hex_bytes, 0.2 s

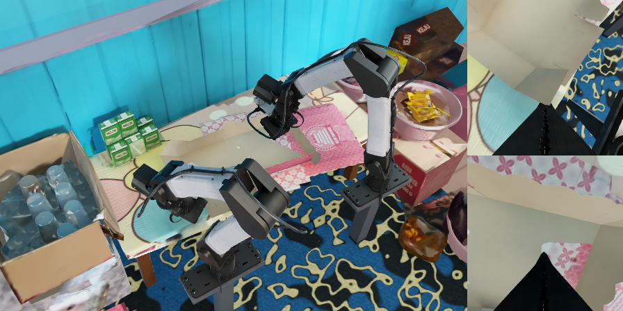R 124 1073 1021, -15 97 17, 80 2 59, 0. L -108 1029 715, 23 86 45, 85 4 -52, 0. Camera 1095, 0 75 66, 100 0 0

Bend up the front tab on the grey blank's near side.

800800800800800800FFF91D72180A80E7FC80CFFF
